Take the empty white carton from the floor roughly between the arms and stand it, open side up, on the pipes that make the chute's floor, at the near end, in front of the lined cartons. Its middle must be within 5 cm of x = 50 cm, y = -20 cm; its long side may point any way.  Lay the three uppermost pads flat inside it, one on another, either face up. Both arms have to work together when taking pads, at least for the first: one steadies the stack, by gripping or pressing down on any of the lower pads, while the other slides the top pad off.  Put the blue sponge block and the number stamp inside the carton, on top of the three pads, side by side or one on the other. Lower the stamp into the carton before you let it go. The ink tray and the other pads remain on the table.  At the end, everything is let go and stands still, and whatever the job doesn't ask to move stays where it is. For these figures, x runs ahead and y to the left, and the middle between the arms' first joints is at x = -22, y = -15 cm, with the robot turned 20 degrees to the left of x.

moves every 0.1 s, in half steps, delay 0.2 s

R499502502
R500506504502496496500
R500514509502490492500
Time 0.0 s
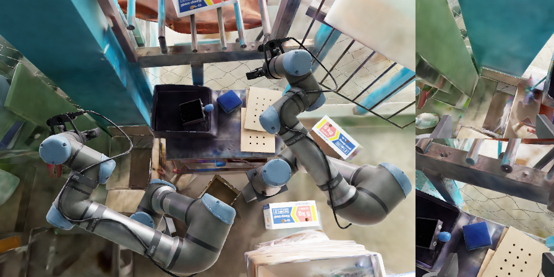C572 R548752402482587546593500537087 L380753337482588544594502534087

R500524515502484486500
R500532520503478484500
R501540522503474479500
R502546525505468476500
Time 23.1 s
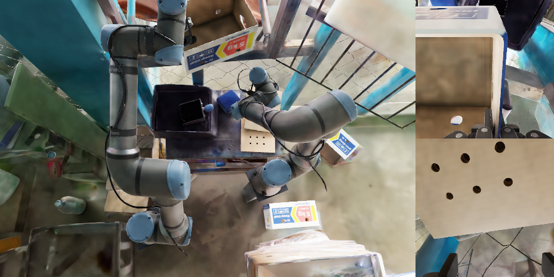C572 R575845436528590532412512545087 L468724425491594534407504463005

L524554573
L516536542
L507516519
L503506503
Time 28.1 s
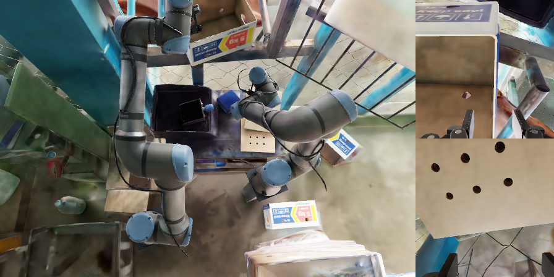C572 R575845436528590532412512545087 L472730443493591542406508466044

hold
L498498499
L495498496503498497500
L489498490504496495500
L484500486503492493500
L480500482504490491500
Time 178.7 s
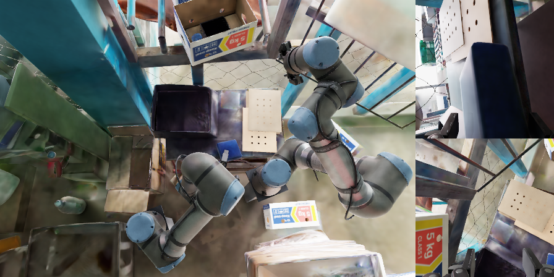C572 R563721387500590543535540415054 L518849341523547585487588454070

L497460497501500498460
L499484497500500500460
L500500500500500500460
L500498500500500500463
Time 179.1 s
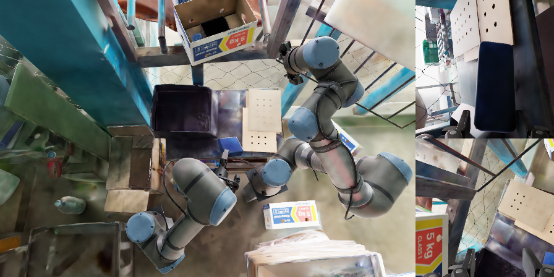C572 R563721387500590543535540415054 L518841340524547585488588455044

L500496500500500500463
L500500500500500500463
hold
hold
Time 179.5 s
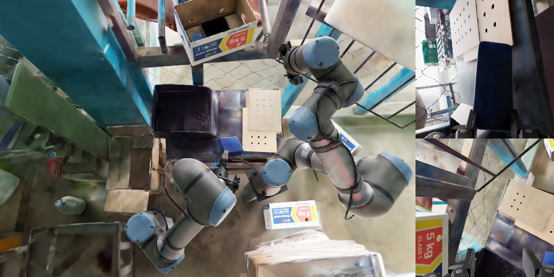C572 R563721387500590543535540415054 L518841340523547585487588454037

hold
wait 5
L494472508
L491446515499502502490
L484410526
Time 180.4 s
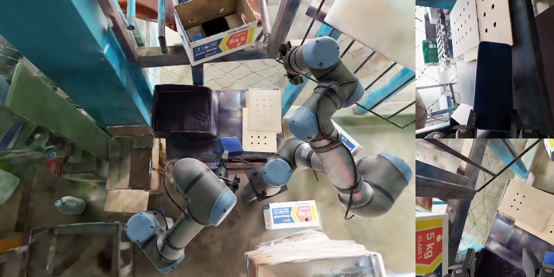C572 R563721387500590543535540415054 L518840340524547585487588455037

L482396529497504501490
L480382535497504501490
L480380535497506501490
L480380535
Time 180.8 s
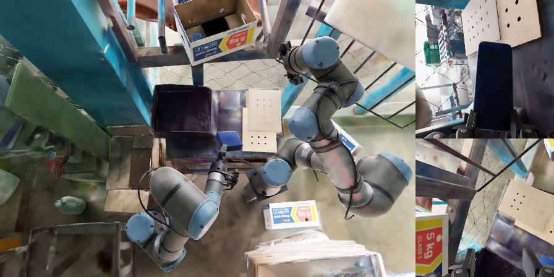C572 R563721387500590543535540415054 L515825345524548584486588454036

L479378536497504501490
L481378537
L479376536497504501490
L481378537497504501490
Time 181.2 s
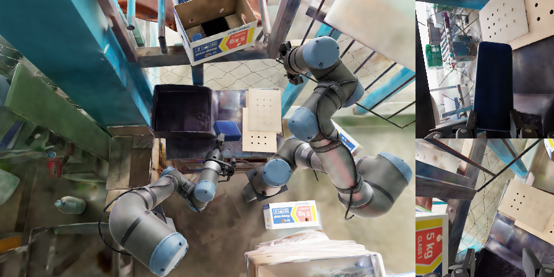C572 R563721387500590543535540415054 L511803351526550582484586452036

L479376536497506501490
L481376537
L479378536500504500490
L478382543500506500490
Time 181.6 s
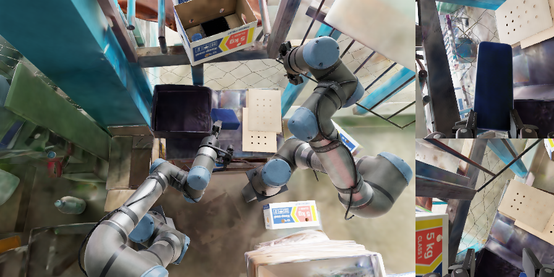C572 R563721387500590543535540415054 L508781358528552581482585451036

L475384548498508499490
L474386556500508500490
L475388559501506498490
L473390563501506498490
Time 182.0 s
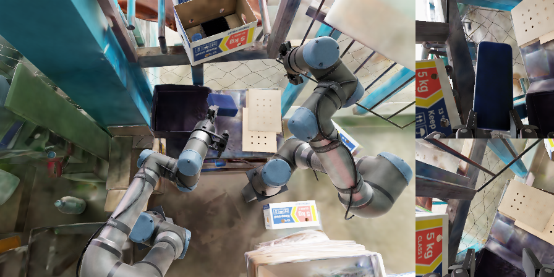C572 R563721387500590543535540415054 L503760366531553579480585451036

L473390563501508498490
L473390563501508498490
L473392563501508498490
L473392563501508498490
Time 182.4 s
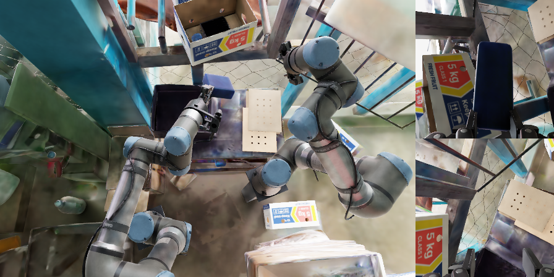C572 R563721387500590543535540415054 L498740377535552578479585453036

L473392563501508498490
L474396561501508498490
L474398561501508498490
L478412552500506500490
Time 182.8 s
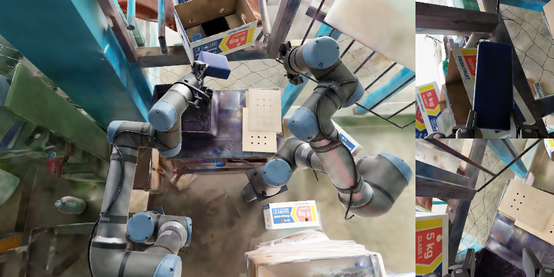C572 R563721387500590543535540415054 L494720388540551576477586454036

L482426544500506500490
L491460524
L495484511
hold
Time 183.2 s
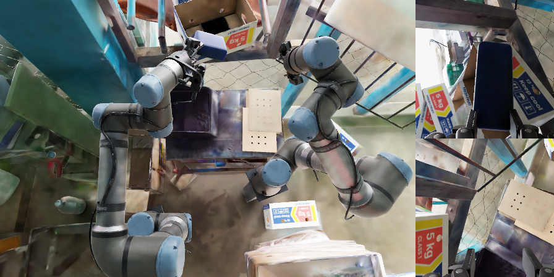C572 R563721387500590543535540415054 L490705397543551575476586455036

hold
L502498514
L504492553
L508486605
L512488651
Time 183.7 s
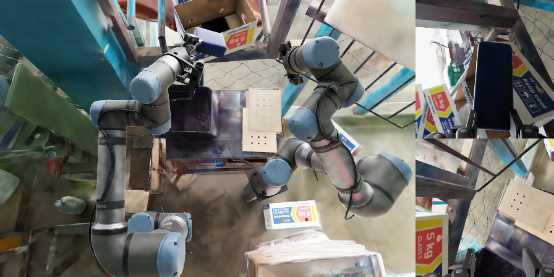C572 R563721387500590543535540415054 L490703399544551574476586455036

L516498675501500498490
L517514682
L518526669501502498490
L516530637
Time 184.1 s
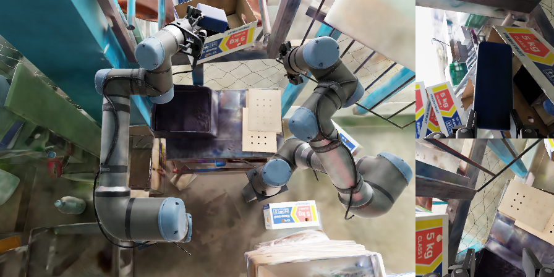C572 R563721387500590543535540415054 L492702426544550574476586456036

L512524589
L506512540
L504504511
hold
